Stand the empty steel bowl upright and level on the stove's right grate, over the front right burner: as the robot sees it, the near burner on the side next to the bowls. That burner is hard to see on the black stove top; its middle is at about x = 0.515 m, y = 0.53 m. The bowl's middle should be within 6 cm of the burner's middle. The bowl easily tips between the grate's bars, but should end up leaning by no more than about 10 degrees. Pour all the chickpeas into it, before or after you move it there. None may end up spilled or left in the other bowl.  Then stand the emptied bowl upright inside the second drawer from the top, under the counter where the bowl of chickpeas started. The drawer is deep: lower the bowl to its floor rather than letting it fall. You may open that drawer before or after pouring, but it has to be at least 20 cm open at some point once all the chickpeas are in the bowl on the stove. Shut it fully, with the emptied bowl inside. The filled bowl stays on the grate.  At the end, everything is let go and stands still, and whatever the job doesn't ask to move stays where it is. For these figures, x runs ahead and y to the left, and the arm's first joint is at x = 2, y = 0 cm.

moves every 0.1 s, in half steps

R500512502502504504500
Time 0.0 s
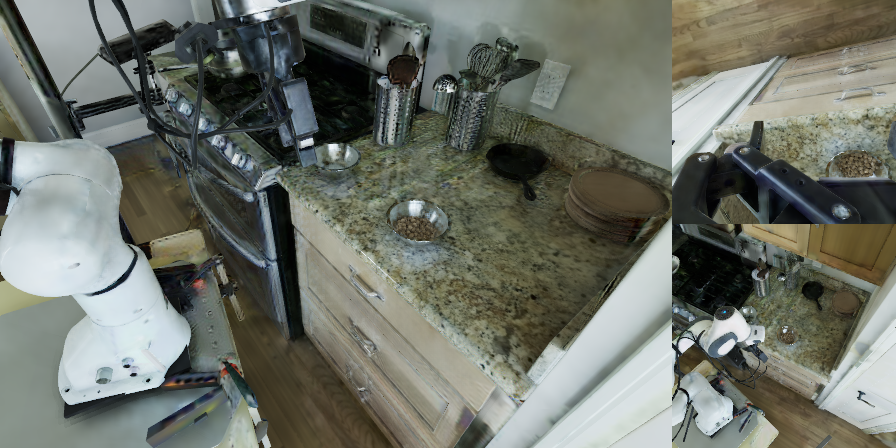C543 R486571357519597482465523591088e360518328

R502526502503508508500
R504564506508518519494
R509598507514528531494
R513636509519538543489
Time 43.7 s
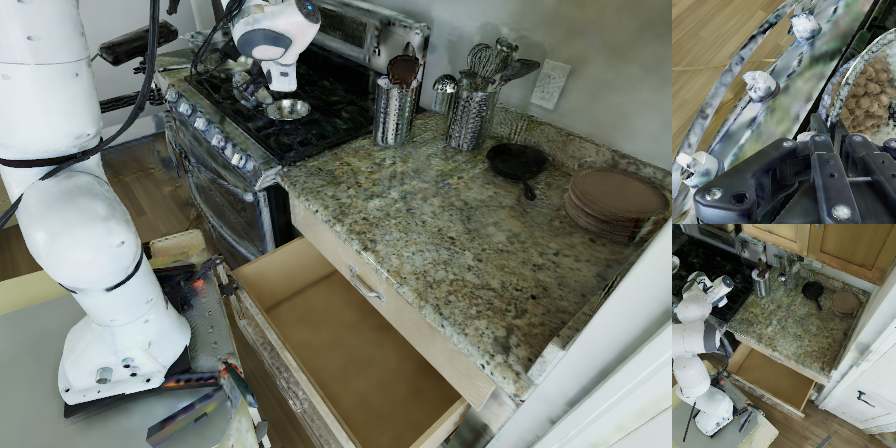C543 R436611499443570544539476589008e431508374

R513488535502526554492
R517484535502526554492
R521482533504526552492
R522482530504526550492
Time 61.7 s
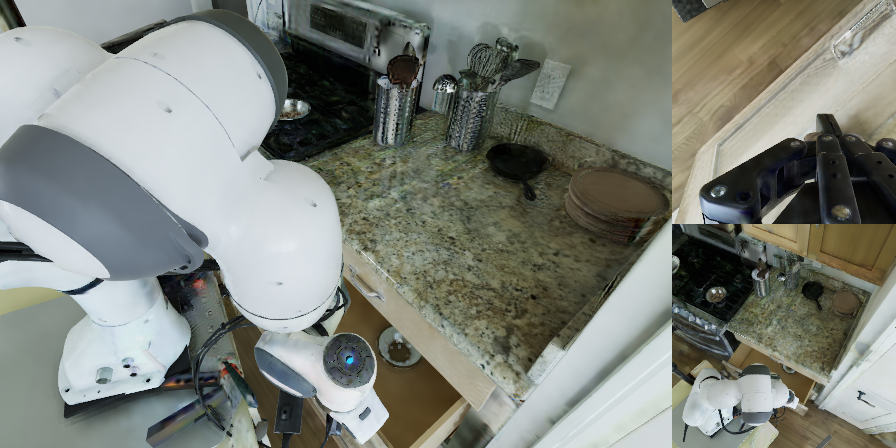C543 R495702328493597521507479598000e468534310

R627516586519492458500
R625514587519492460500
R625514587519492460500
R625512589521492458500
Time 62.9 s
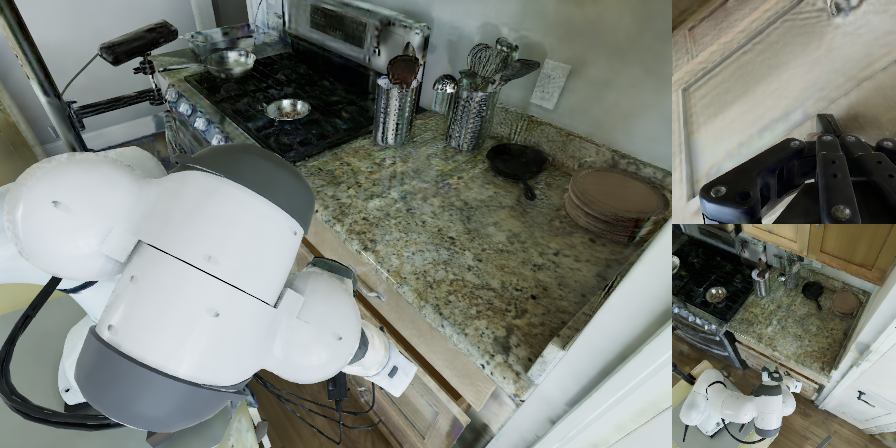C543 R529704354532588536490466593000e472557297

R571502543507496487500
R561502535505496490500
R552502528505498492500
R546502525505498492500
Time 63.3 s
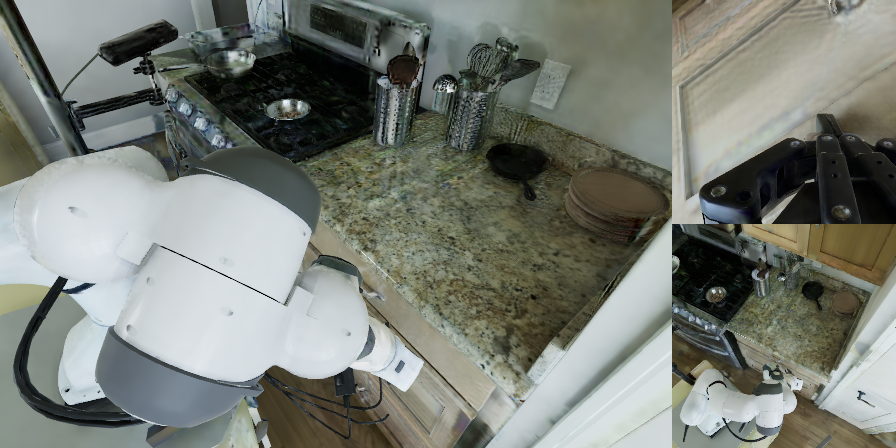C543 R533704357533587537488465593000e474559298

R542502523506500494500
R542502521506500494500
R542502521506500494500
R542502521506500494500
R540500521506500494500
R535500517506498494500
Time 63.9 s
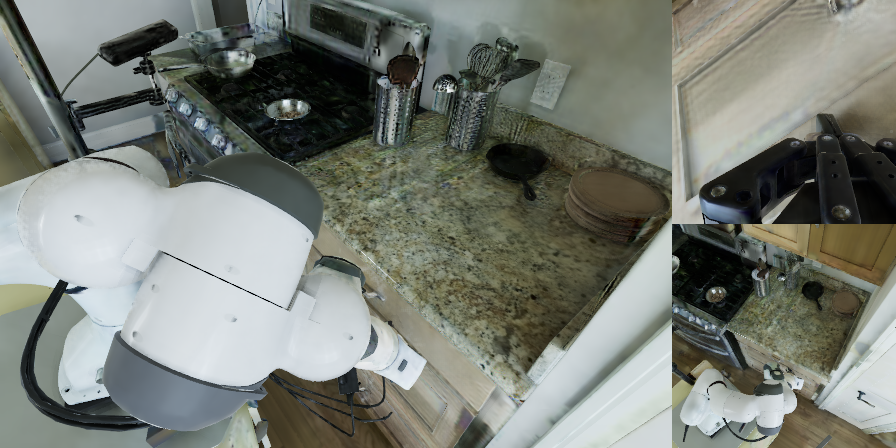C543 R535704358534586538488464593000e474561298

R527500510
R521496506
R521494508
R519494509
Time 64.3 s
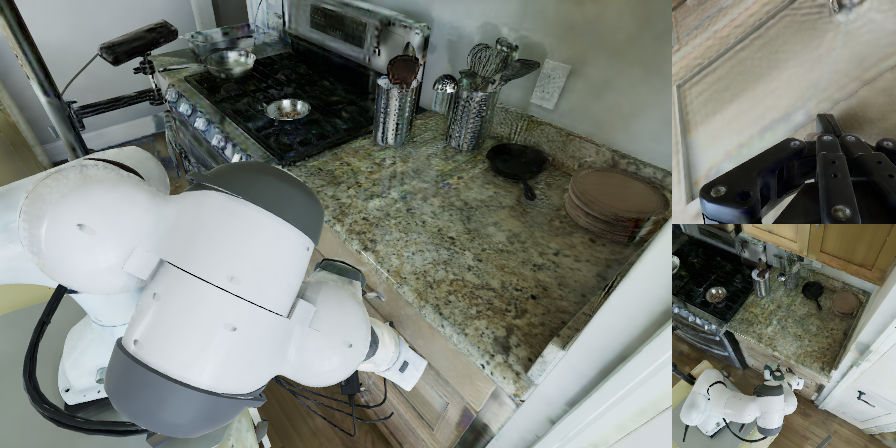C543 R535705358535586538488464592000e474562297

R519494509
R519494509
R519494509
R519494509
R519494509
R519494509
R519494509
R512494503502500496514
R506494498
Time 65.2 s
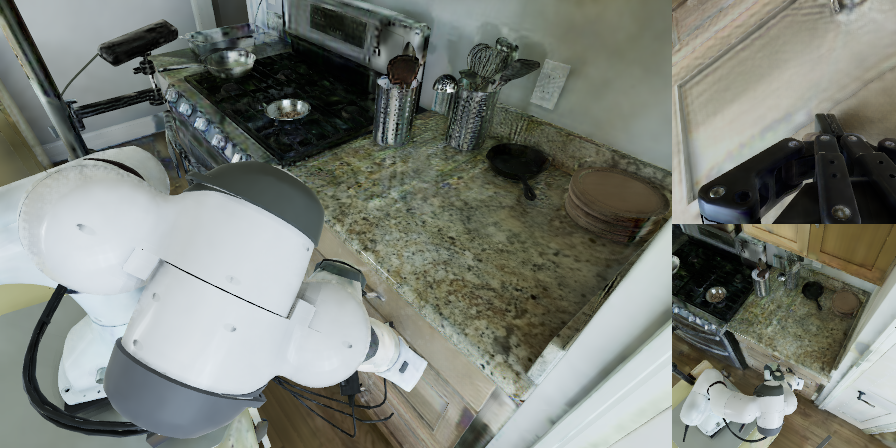C543 R535705357535586538488464592006e474562297

R483492483502498496514
R462490475502498496505
R443488466502498498512
R426490456500500500510
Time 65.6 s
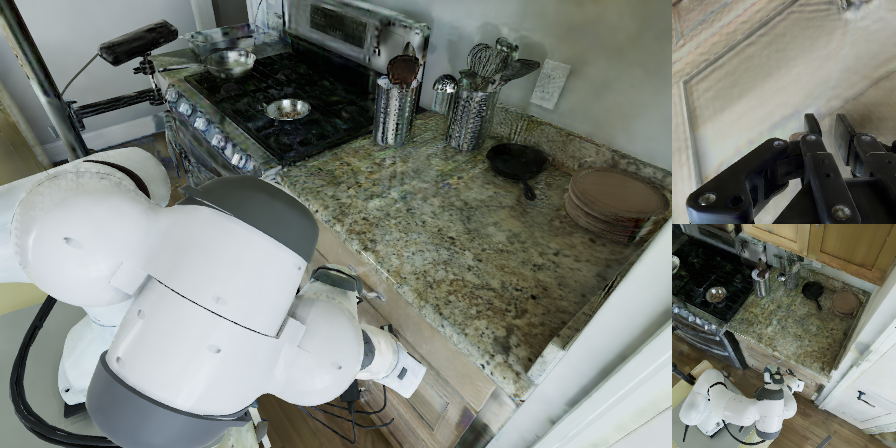C543 R536705356537584539487463592017e473564294

R420492456500500502512
R423494460
R435496469
R446496478
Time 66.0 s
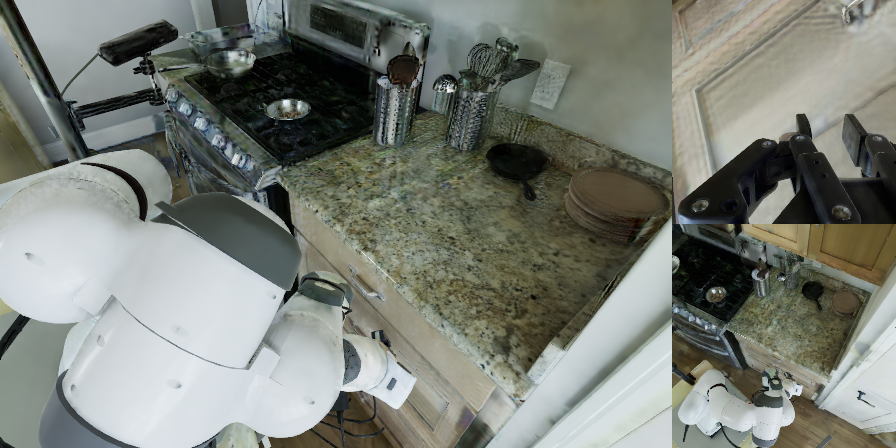C543 R530704351537584540487462592030e468564289

R455496483
R457496487
R457496487
R461496487
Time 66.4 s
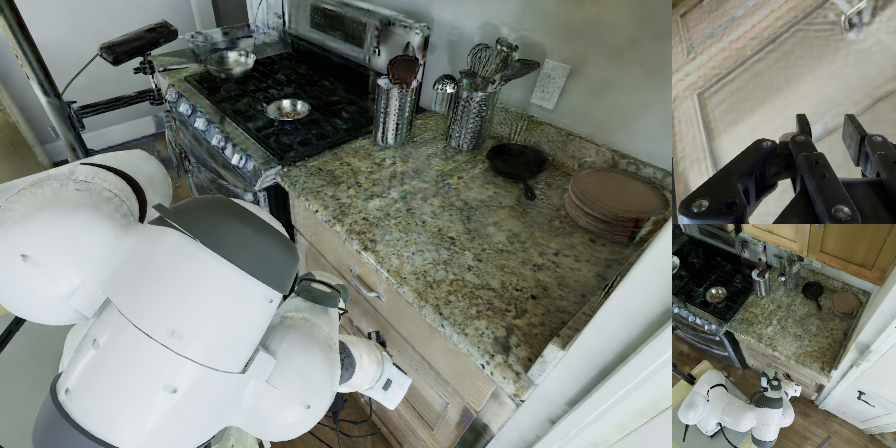C543 R528705351537584540487462592030e467564288

R471494486
R483492489
R493492492
R500494496
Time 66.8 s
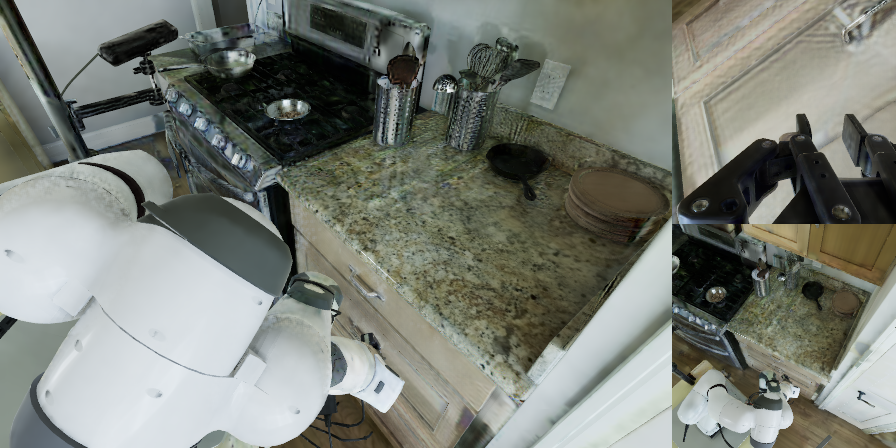C543 R525704349536585539487463592030e466562287

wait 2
R502504504
R502504506
R502504506
R502504504
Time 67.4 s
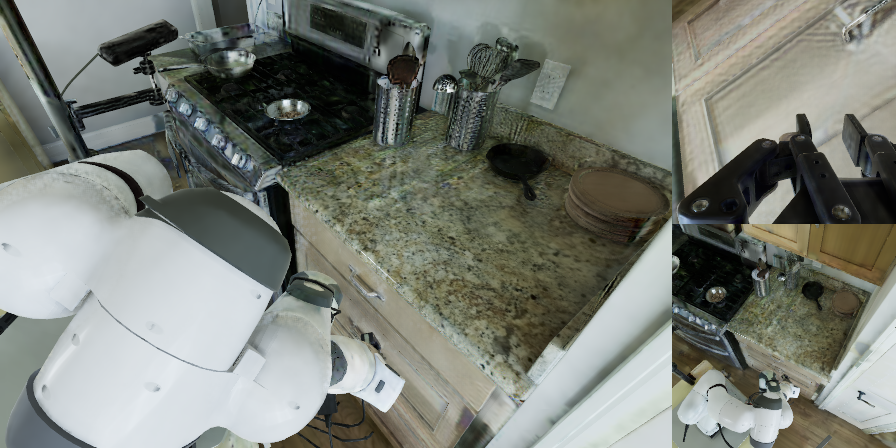C543 R525703349536585539487464592030e466561288

R502504504
R502504502
R504504500
R504504500
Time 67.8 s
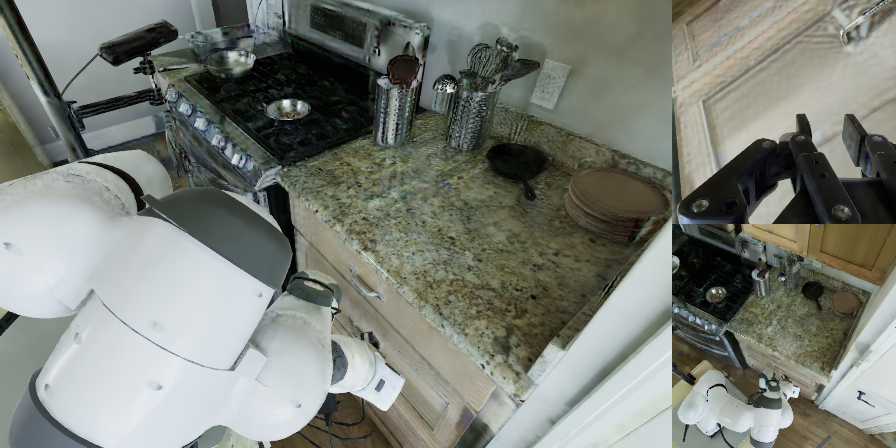C543 R524704350536585539486463592030e466561288

R504504498
R504504498
hold
hold
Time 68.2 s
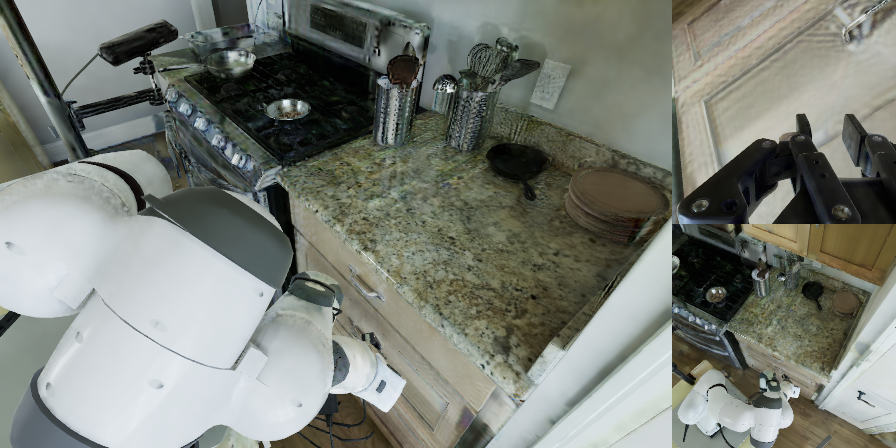C543 R525704349536585539487463592030e466561288

hold
hold
hold
hold
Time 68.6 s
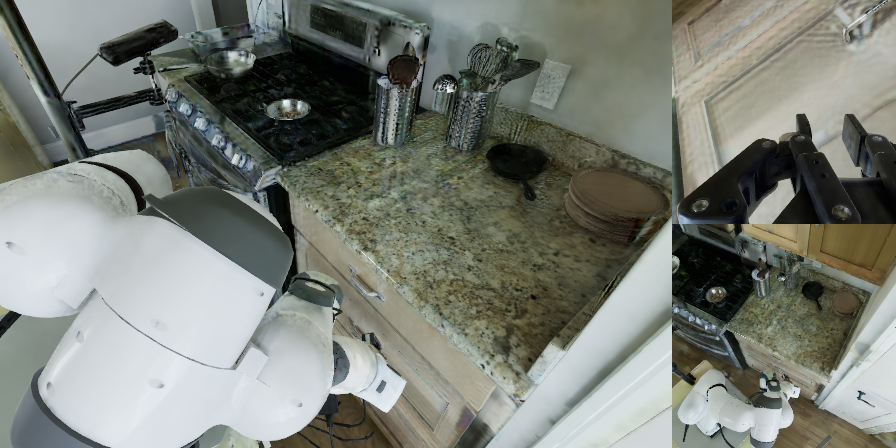C543 R525704349536585539487463592030e466561288

hold
hold
hold
hold
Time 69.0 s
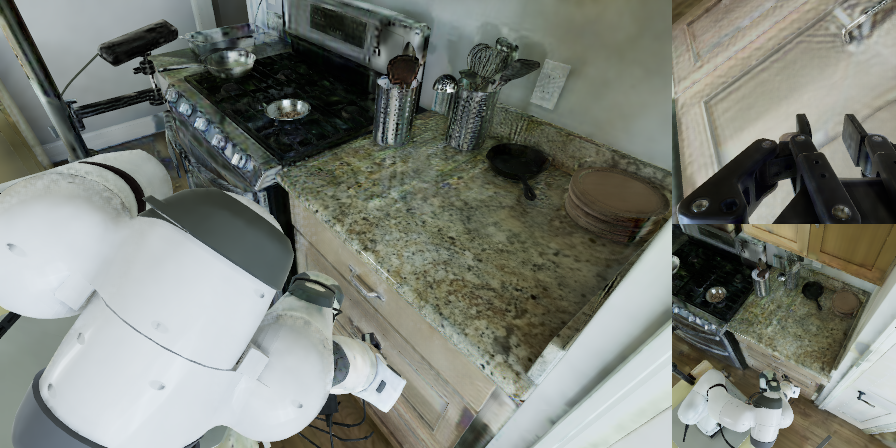C543 R525704349536585539487463592030e466562288

hold
hold
hold
hold
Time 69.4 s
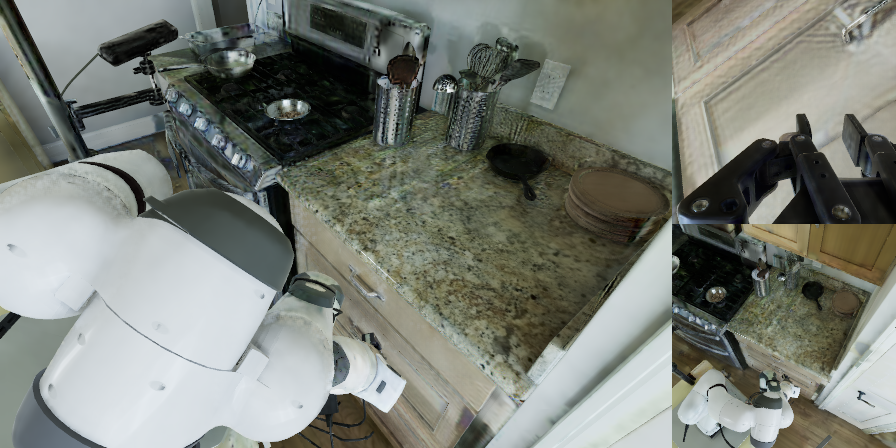C543 R525704349536585539487463592030e466562288

done
